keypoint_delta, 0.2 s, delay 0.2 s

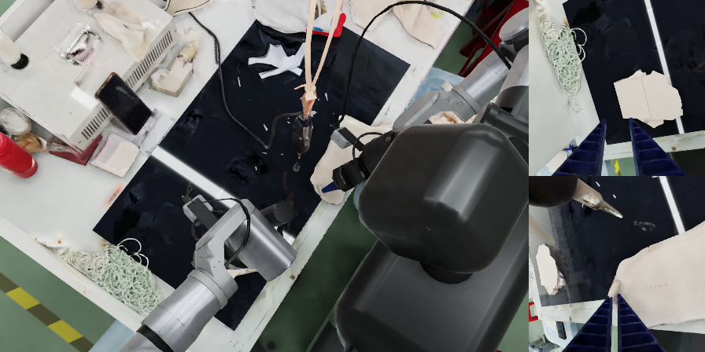R 143 1195 319, -64 76 -11, 64 60 48, 8. L -105 1064 152, -35 93 10, 74 21 64, 31. Camera 1226, 0 96 28, 100 0 0

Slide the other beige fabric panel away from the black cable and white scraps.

R475502442497497511487489500 L500500500503501503496499497
